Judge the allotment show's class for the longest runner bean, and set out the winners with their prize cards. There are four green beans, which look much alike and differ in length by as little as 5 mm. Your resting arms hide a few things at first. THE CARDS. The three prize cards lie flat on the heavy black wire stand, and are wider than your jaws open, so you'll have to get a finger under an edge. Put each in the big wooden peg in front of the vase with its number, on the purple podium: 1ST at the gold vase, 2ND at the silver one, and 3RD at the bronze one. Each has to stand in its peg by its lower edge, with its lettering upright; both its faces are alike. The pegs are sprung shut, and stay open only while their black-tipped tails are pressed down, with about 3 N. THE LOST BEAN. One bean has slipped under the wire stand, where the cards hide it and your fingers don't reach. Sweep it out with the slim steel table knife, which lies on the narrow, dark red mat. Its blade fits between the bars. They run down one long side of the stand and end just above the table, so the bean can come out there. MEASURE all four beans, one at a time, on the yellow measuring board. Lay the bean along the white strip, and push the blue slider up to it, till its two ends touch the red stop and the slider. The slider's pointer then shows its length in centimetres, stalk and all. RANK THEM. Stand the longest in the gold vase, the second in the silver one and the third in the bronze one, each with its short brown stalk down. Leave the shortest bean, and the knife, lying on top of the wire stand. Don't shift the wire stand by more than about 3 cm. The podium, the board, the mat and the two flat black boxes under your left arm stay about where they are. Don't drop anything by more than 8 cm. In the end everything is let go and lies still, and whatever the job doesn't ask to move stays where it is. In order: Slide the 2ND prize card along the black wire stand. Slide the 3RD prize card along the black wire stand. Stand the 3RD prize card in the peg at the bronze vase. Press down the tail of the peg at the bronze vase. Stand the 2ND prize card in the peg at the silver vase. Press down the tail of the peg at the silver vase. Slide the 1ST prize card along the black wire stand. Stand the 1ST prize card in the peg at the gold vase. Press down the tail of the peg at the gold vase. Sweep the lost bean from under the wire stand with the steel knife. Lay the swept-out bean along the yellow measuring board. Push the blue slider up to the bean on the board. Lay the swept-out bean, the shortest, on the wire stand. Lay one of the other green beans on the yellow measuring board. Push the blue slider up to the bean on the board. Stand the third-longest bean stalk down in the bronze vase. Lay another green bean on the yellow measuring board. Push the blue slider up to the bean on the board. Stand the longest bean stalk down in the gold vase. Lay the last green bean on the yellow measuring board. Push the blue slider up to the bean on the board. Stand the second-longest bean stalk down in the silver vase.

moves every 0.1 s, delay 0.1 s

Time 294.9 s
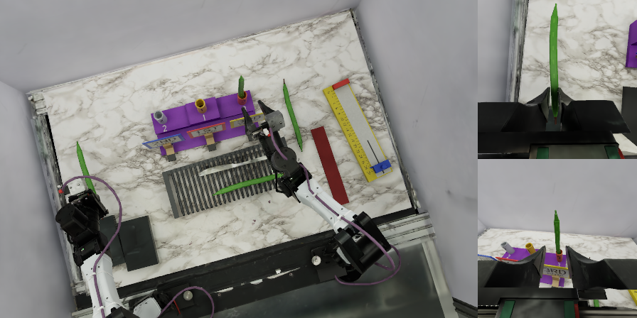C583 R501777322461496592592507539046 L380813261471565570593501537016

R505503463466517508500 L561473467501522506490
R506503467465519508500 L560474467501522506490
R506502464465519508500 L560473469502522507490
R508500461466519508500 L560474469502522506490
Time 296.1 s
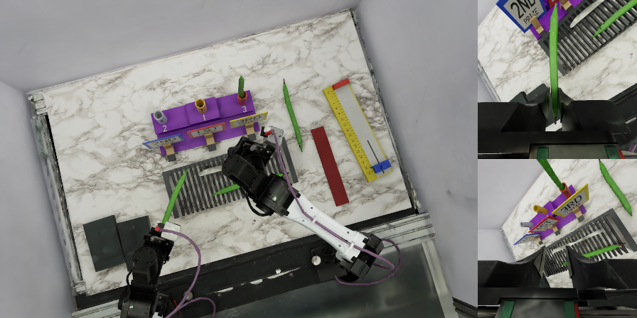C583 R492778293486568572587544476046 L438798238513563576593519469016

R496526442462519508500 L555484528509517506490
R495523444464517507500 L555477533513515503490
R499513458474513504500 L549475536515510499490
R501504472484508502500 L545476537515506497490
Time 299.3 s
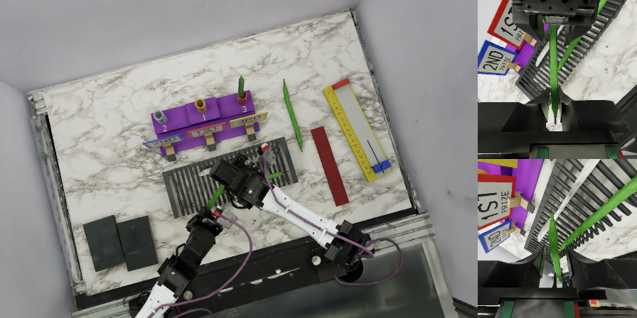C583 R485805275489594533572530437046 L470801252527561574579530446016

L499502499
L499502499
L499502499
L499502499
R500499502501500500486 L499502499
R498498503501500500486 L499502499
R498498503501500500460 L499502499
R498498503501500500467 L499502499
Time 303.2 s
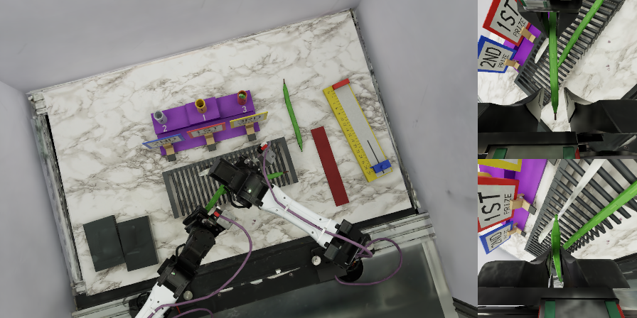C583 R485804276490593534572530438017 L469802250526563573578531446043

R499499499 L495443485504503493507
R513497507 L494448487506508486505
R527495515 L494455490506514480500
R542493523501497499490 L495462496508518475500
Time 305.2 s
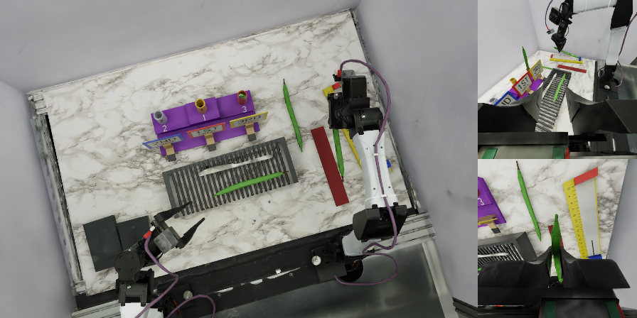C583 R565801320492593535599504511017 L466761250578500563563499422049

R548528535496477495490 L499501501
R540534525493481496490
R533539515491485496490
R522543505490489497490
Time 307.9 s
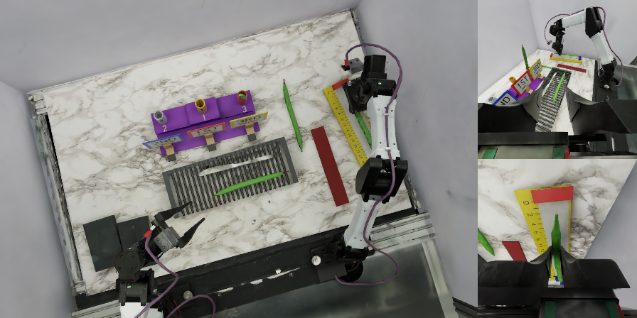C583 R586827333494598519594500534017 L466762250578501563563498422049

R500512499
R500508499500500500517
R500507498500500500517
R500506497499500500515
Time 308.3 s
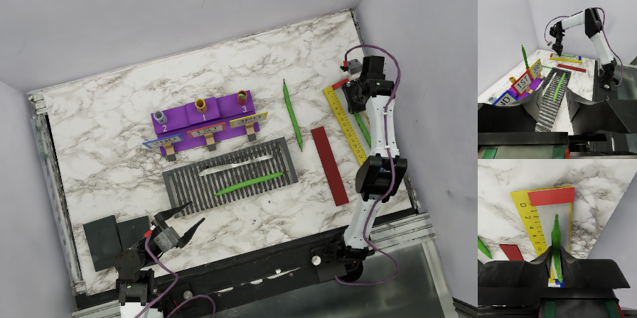C583 R586830334494598519594500534024 L466762250578501563563498422049

R500506497
R500504497
R500503498
hold
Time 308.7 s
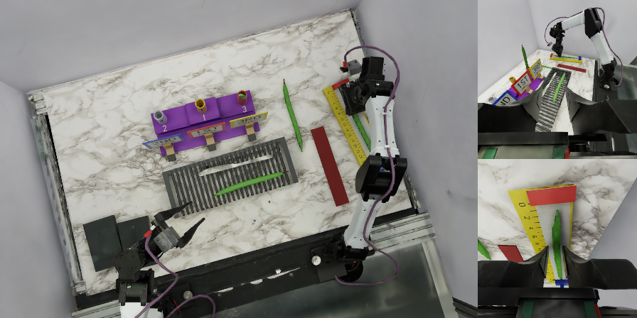C583 R586831333494598518594500534032 L466762250578501563563498422049

hold
hold
R500482500
R500466500
R504453492502502500500
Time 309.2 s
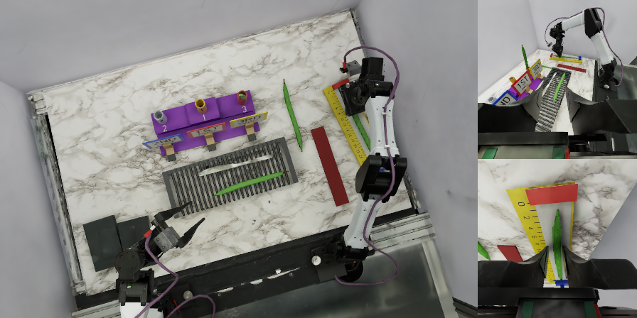C583 R586831333494598518594500534032 L466762250578501563563498422049

R507446485504503500500
R513458468506506500500
R519464458508509500500
R522472455512510500500
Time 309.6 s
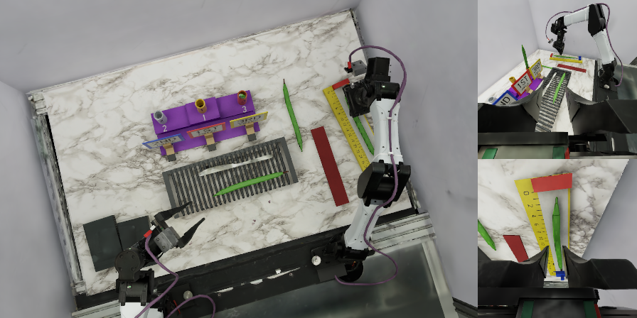C583 R588823327494598518595500532032 L466762250578501563563498422049

R523476467516511500500
R522481473518511499500
R521484476518511499500
R520485475518511500500
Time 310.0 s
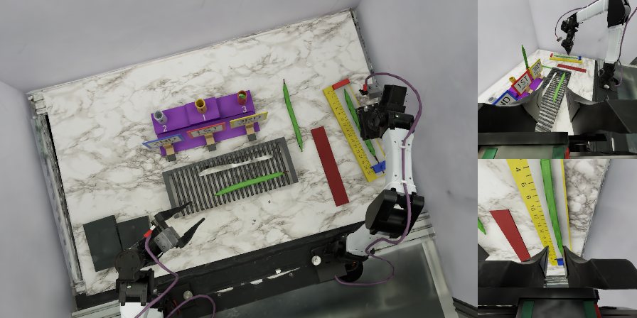C583 R595819311497597525597497523032 L466762250578501563563498422049

R521484475518511500500
R521484475519511501500
R520484475519510501500
R518486474518509501500
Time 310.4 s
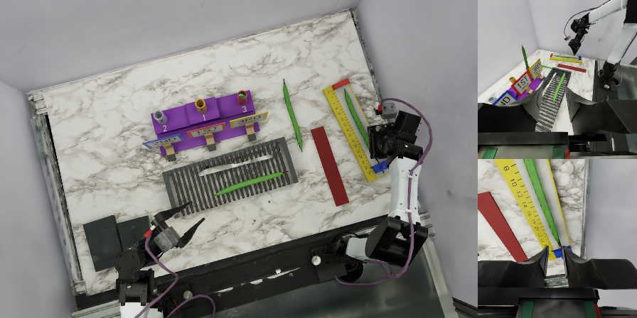C583 R602819298502593536599494511032 L466762250578501563563498422049

R517486476517508501500
R511487487514505500500
R508492493512503500500
R506498496511501500500
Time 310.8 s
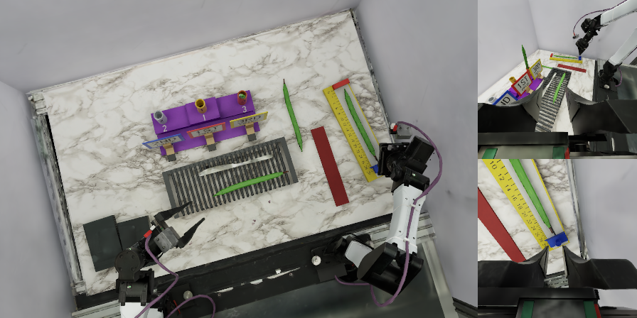C583 R608817287507589545600493499032 L466762250578501563563499422049

R504507498509500501500
R504508501508500501500
R502502508508498500500
R501500511507498500500
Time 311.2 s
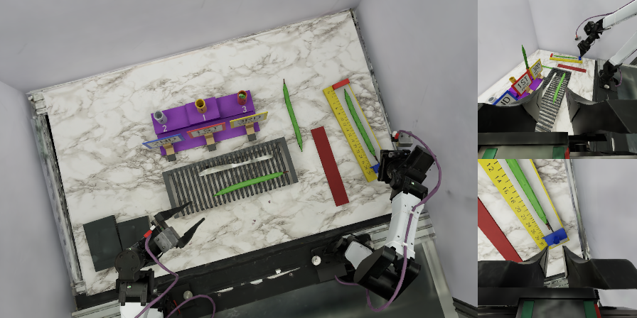C583 R609822284507588547600493497032 L466762250578501563563499422049

R501501510506498500500
R500500509505499500500
R499503507505499501500
R499504507504499501500
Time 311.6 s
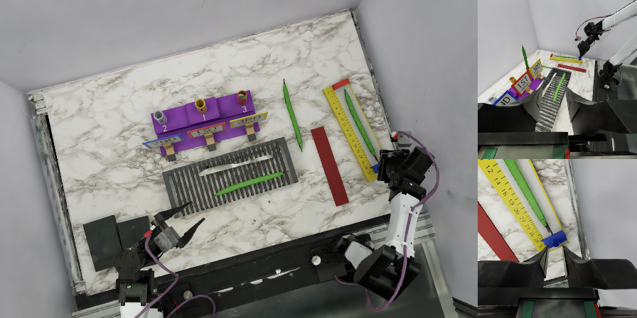C583 R609823285508586550600492497032 L466762250578501563563499422049

R499504506504499501500
R499504506503499501500
R500506506503499501500
R500505506503499502500
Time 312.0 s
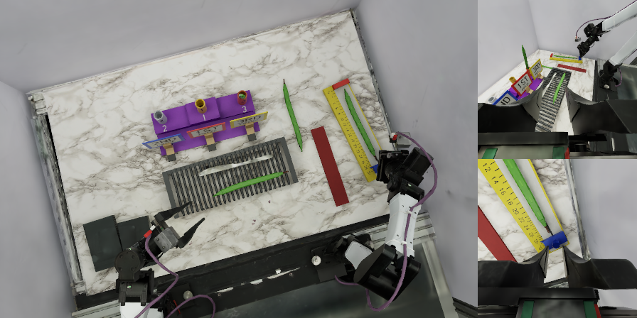C583 R609825285508586550600492497032 L466762250578501563563499422049

R499503506503499502500
R499500506503499502500
R499499507503499501500
R499499506503499501500
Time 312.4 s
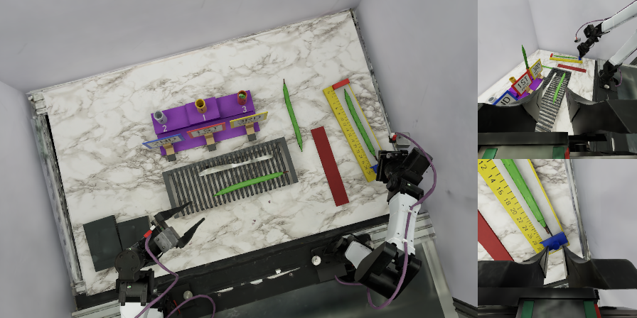C583 R609826285508586550600492497032 L466762250578501563563499422049

R499499506503499501500
R498499505503499502500
R498500503
hold
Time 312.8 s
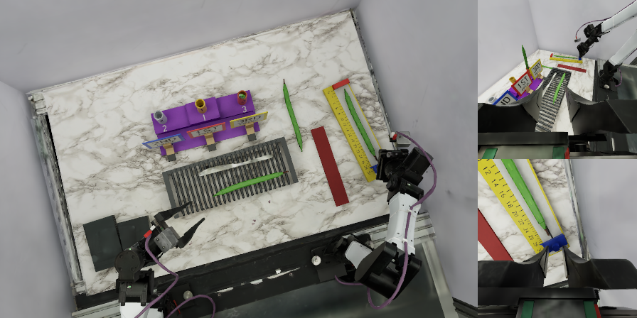C583 R609826286507585552600493498032 L466762250578501563563499422049

hold
hold
hold
hold
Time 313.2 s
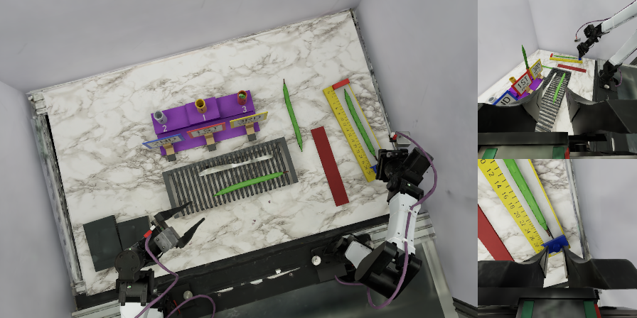C583 R609826286506585553600494498032 L466762250578501563563499422049

R500500501
R499499504
R498498506
R498497508
R500495507
R500494507
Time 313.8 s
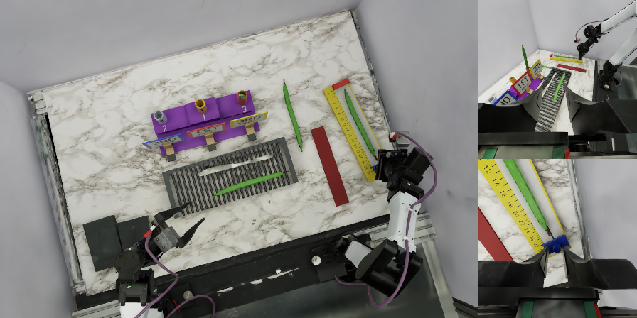C583 R609827286505585552600495498032 L466762250578501563563499422049

R501493508502500498476
R501493508502500498476
R501493507502500498483
R500493507501500499492
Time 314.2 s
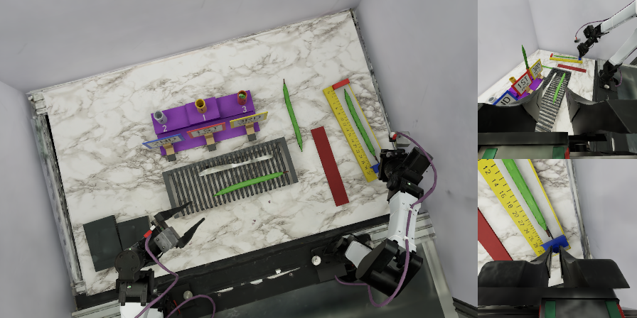C583 R609827286506585552600494498017 L466762250578501563563499422049

R500494506501500499492
R500494506501500499492
R501494504
R502494503
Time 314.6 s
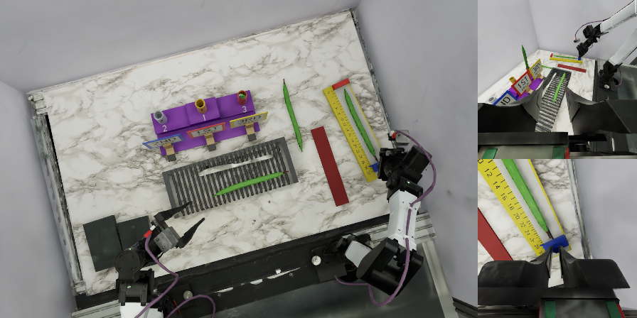C583 R608827287506585552600494498017 L466762250578501563563499422049

R501494505
R500494508
R499494510
R498494512
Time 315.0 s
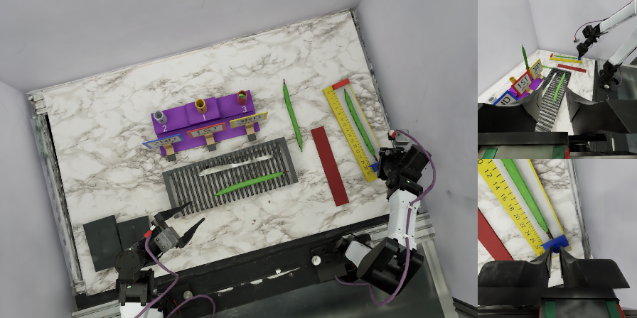C583 R608827287506586551600495497017 L466762250578501563563499422049

R498494512503499499490
R498494513503499499490
R498494513503499499490
R498494515503499499490
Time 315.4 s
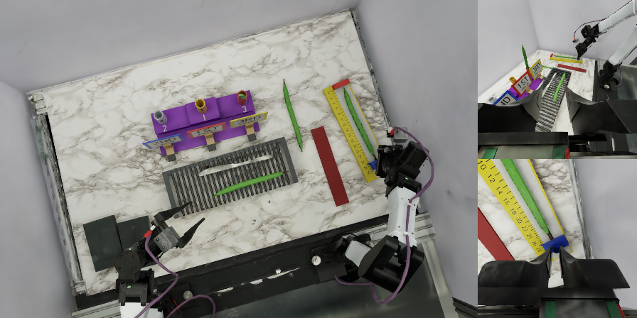C583 R607827289506586550600495497017 L466762250578501563563499422049

R499494512503499499490
R500494510504498498490
R501494509504498499490
R501494509504498499490
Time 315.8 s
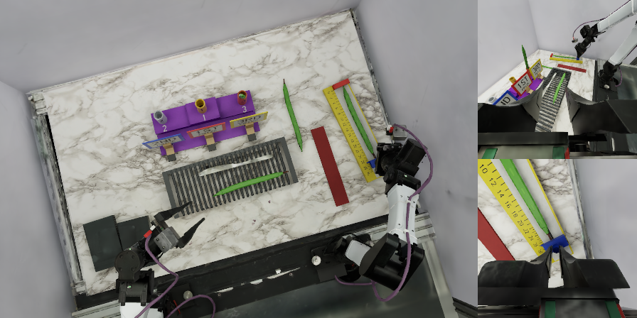C583 R607827290507587550600495496017 L466762250578501563563499422049

R501494509504498499490
R501494509504498499490
R501494509504498499490
R501494509504498499490
R501494509504498499490
R501495509504498499490
R501495509504498499490
R501495509504498499490
R501495508504498499490
R503495502504499499490
R506496496504499499490
R508496489504499499490
R510497483504499499490
R511497477503499498490
R511498471
R510498473501501497490
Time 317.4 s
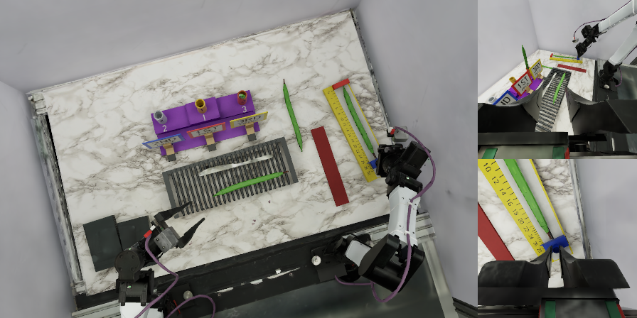C583 R607827289504585552600496499017 L466762250578501563563499422049

R508498478500502497490
R506499483499502498490
R505500484499503498490
R505500483499503498521
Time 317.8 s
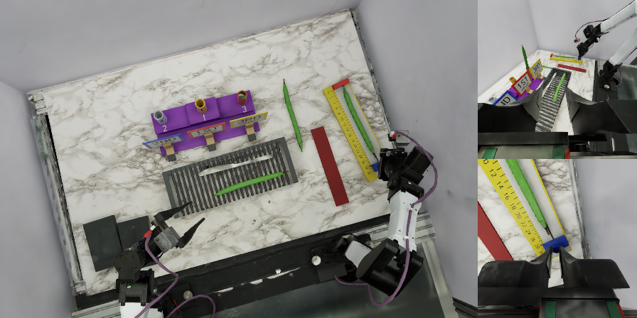C583 R608826287504585553600495500017 L466762250578501563563499422049

R505500483499503498521
R505500485499503499518
R498516479492503503500
R491532476487503507500
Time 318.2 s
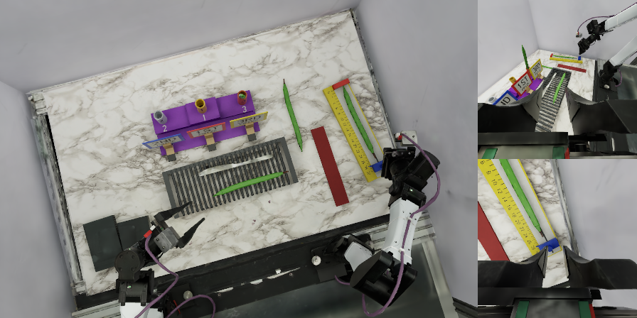C583 R613818289511577563599487499036 L466762250578501563563499422049

R488533477486502508500
R490525481488502507500
R494513487492502504500
R494513487492502504500
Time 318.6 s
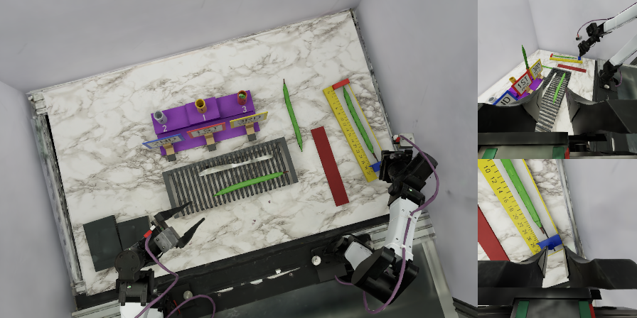C583 R611823287508580559599490499036 L466762250578501563563499422049

R495495487493502504500
R495479486493502504500
R490468496491499503500
R491452516496496500500
R488459534498493498500
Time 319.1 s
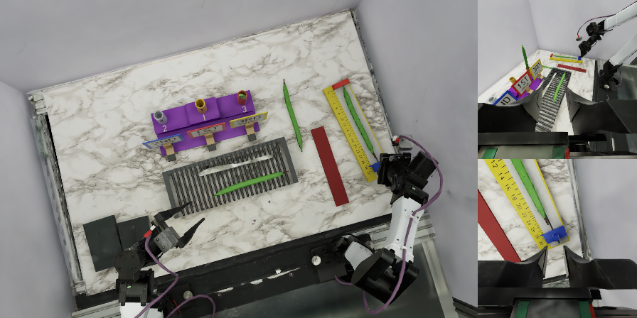C583 R609820283504586551600495500036 L466762250578501563563499422049

R480477540496491499500
R477495539493491501500
R484497529495495500500
R487492533498495499500
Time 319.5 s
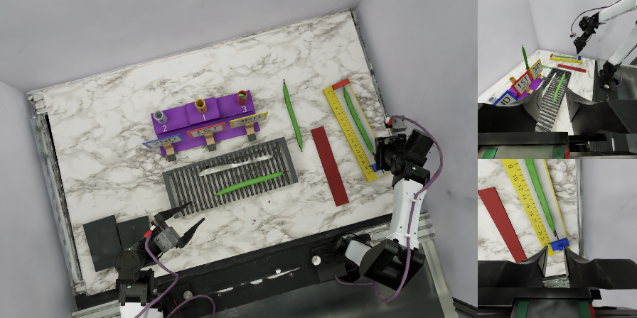C583 R604815293499588547599495511036 L466762250578501563563499422049

R487487538499495498500
R483487548499492498500
R485489539500494499500
R484491535499494499500
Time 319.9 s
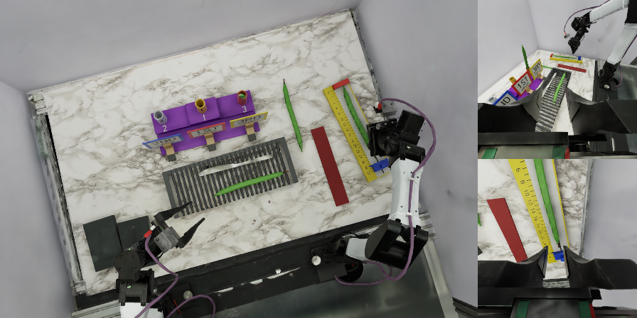C583 R599816304494591541598496521036 L466762250578501563563499422049

R484490535498494499500
R481488545498492499500
R484489537499493499500
R483491533498492499500
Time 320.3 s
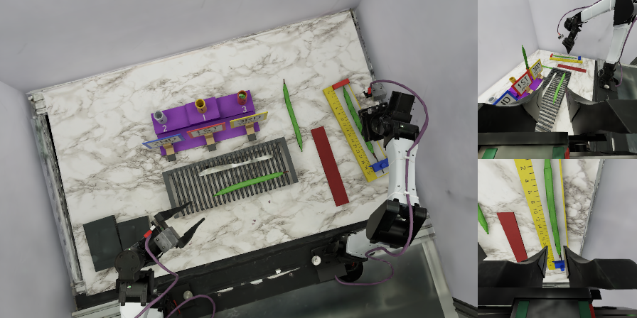C583 R595817313492593536596498528036 L466762250578501563563499422049

R482491532497492499500
R479490542497489499500
R482491532498491499500
R484502522493492497500
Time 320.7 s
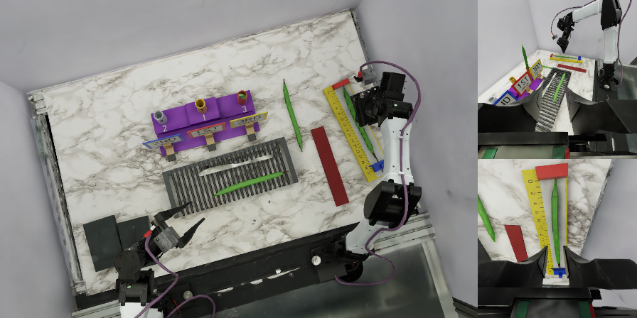C583 R590817327488594531593500536036 L466762250578501563563499422049

R487510515489493496500
R491507514491494495500
R492513508491495494500
R495512497490497494500
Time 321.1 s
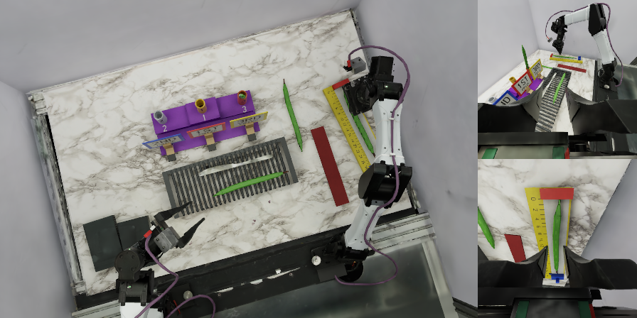C583 R586823333489597522591501541036 L466762250578501563563499422049

R499504499493498494500
R499503503496499495500
R499502502498499496500
R498497503499499497500
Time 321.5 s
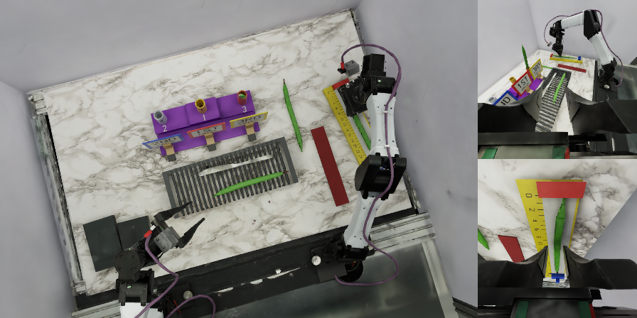C583 R586828331492599512591502542036 L466762250578501563563499422049

R497497505500499497500
R496498506500499497500
R496499505500499497500
R496500505500499497500
